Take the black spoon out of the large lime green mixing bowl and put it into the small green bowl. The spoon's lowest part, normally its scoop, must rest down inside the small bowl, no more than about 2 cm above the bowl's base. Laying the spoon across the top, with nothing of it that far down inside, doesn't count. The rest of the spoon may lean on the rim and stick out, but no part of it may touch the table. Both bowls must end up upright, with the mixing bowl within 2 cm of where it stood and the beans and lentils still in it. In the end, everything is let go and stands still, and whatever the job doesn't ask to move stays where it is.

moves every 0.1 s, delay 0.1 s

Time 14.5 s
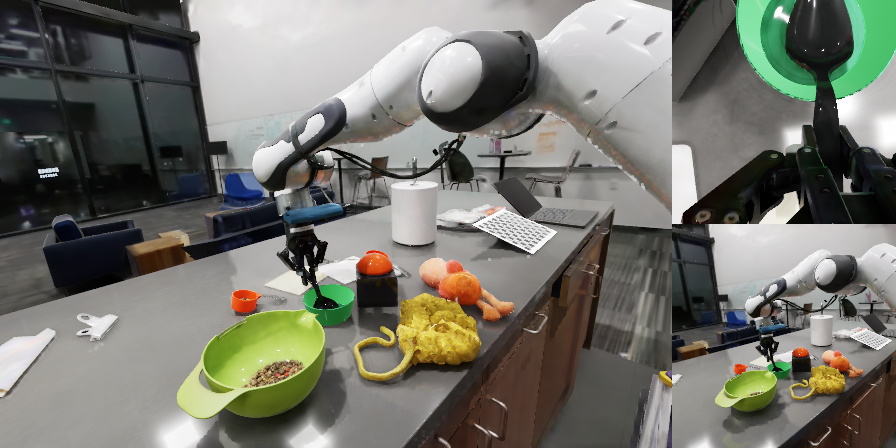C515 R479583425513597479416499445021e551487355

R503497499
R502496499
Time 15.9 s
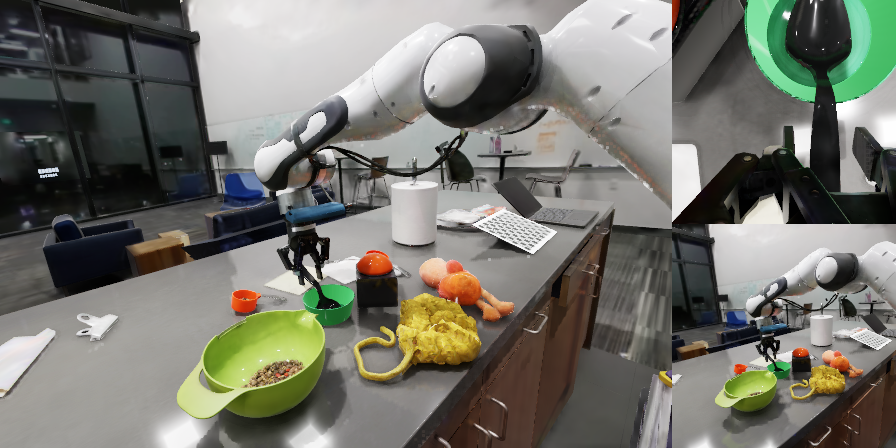C515 R480583425513597480417499444049e551485355

hold
hold
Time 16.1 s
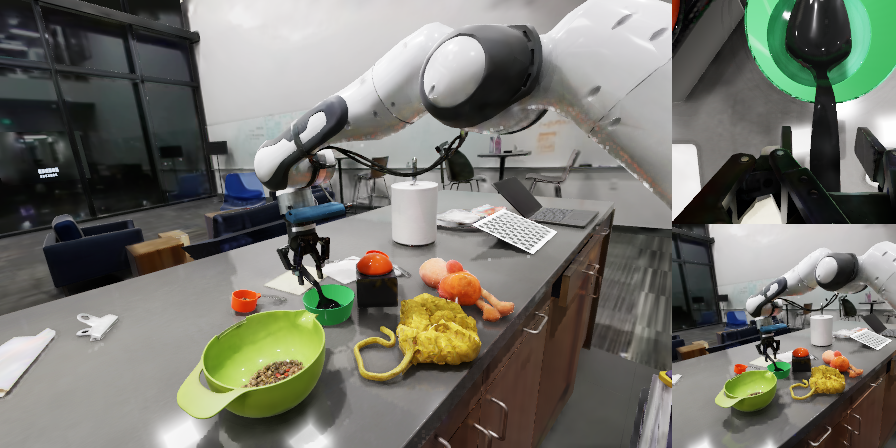C515 R480583425513597480417499444051e551485355

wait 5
R499488500500501500538
R500475500500501500538
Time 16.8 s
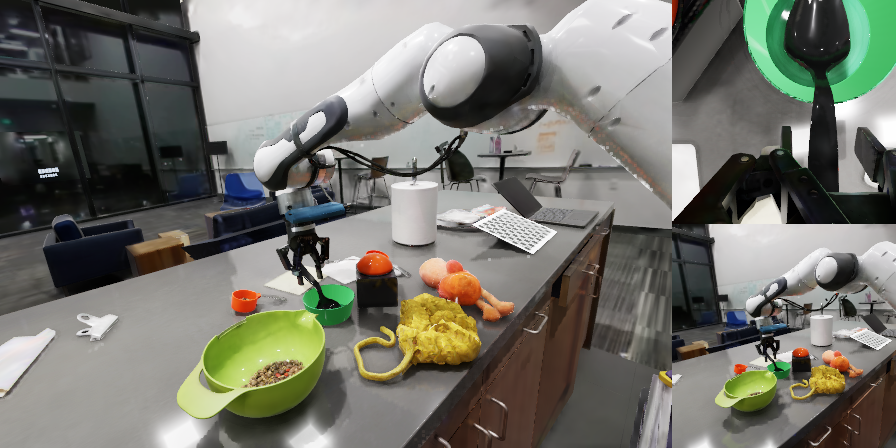C515 R479582425513597480417499444052e551485354

R501455498500501500535
R503438495499501500526
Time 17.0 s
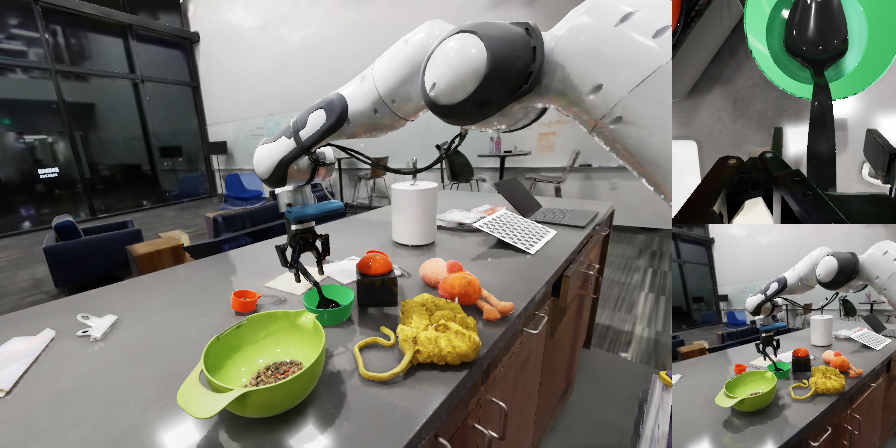C515 R479580425512597481417499444067e552484354

R505428492498501499517
R506424490498501499507
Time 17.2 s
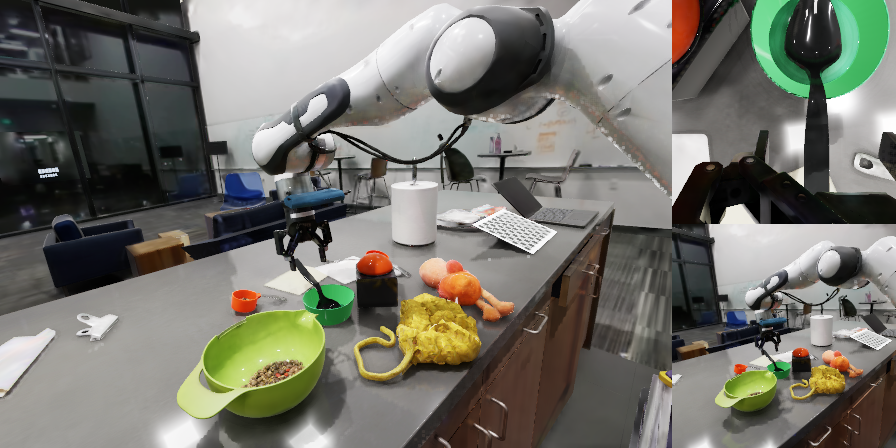C515 R480571425512598481417500444085e553481352

R503447491
R501471493
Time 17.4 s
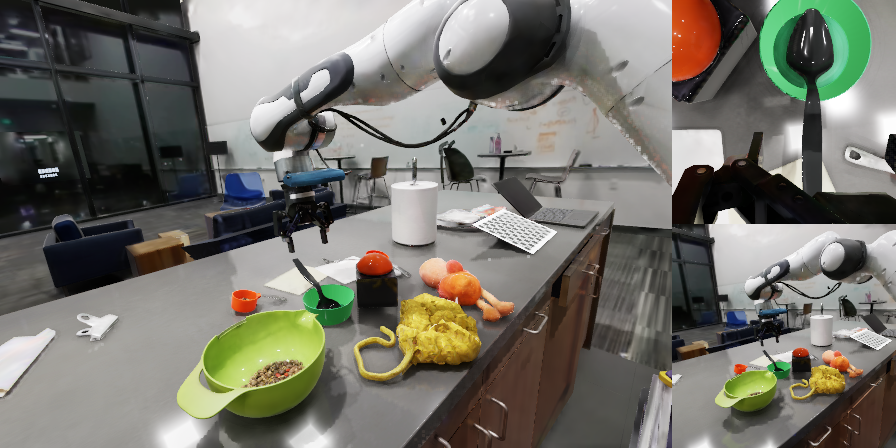C515 R481560424513598482417500444088e554477350

R499491495497501500500
R499501497497501500500
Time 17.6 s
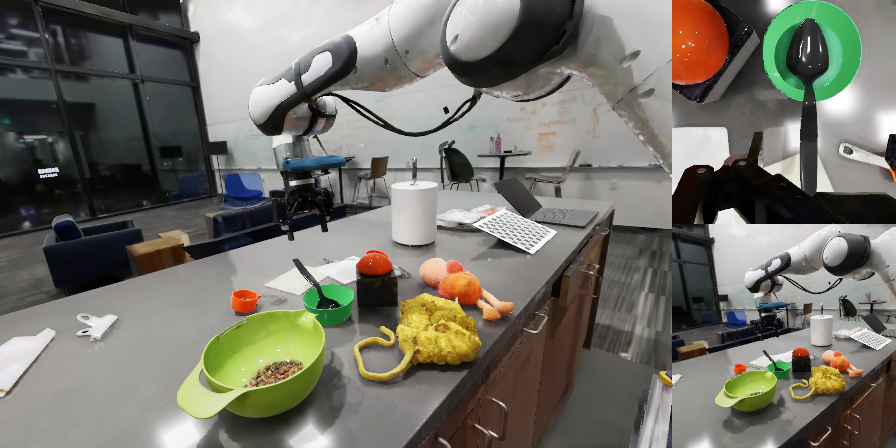C515 R481555423512598483417500444088e555475349

R499503497497501500500
R499503497497501500500
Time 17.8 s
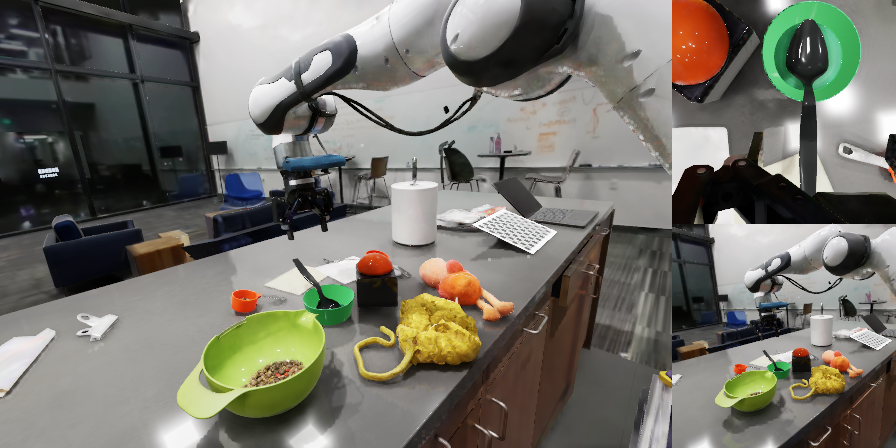C515 R481554423512598482417500444088e555475349

R499502498497501500500
hold
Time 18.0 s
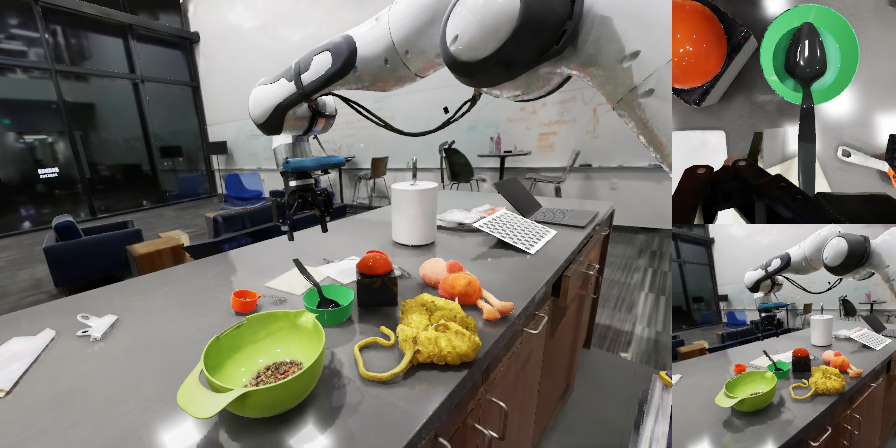C515 R481555422513597481417500444088e555475349

R498499502
R498498503
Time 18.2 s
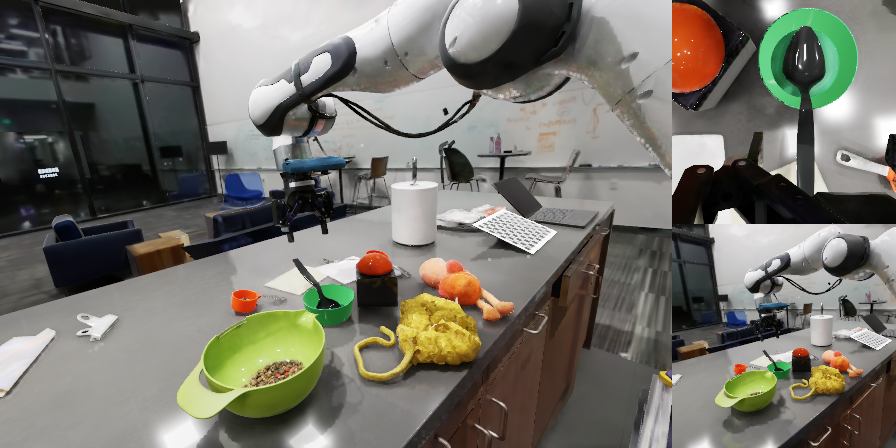C515 R481556422513597480417499444088e555476349

R498498503
R499499502
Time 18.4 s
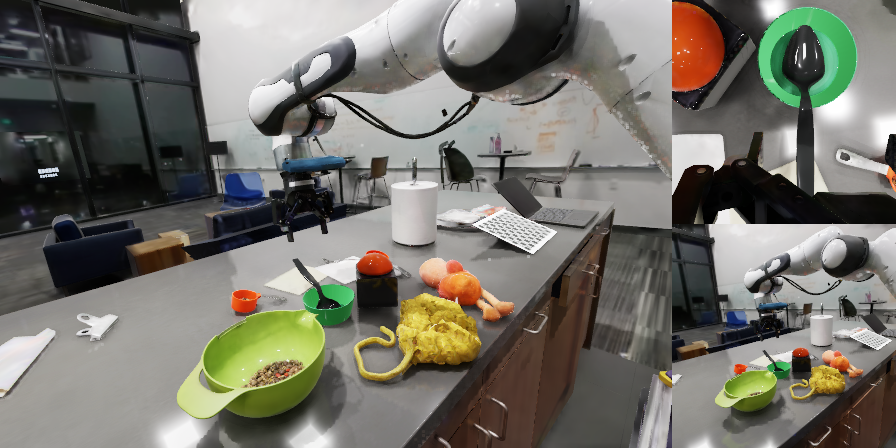C515 R481555422513597480417499444088e555476350

hold
hold
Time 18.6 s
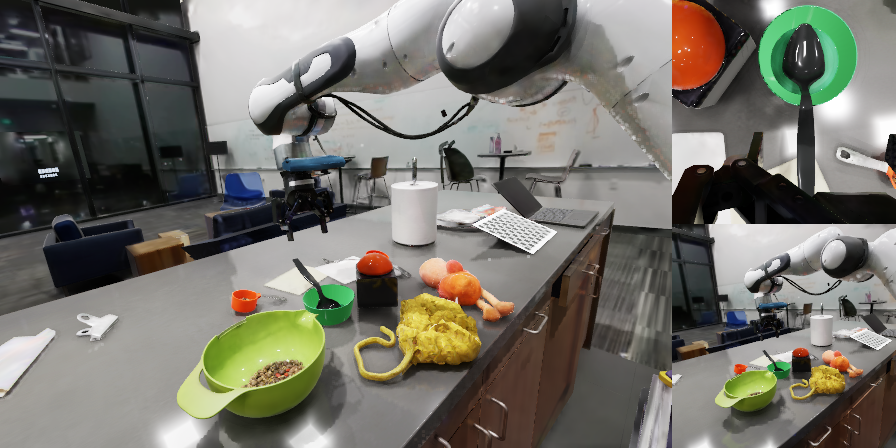C515 R481555423512597480417499444088e555477350

hold
hold
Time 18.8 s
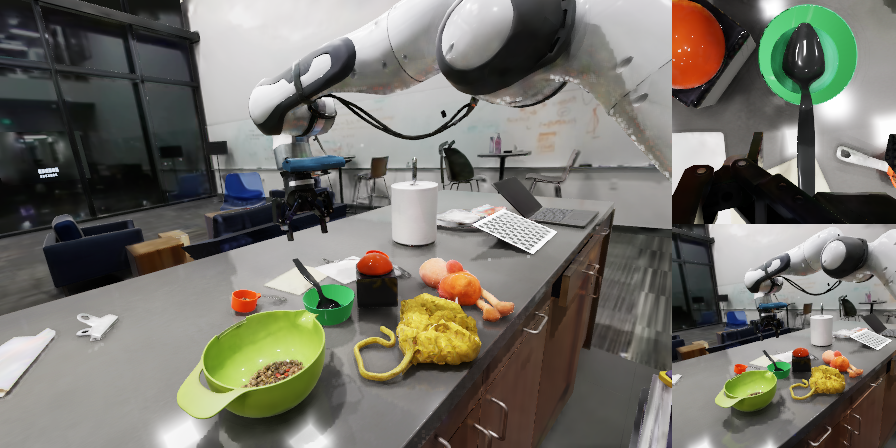C515 R481555423512597479417499444088e555477350

hold
hold
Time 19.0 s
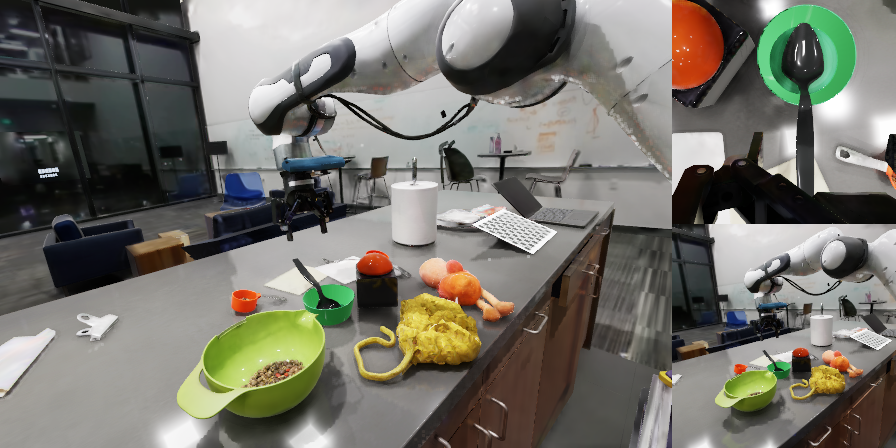C515 R481555423512597479417499444088e555477350

hold
hold
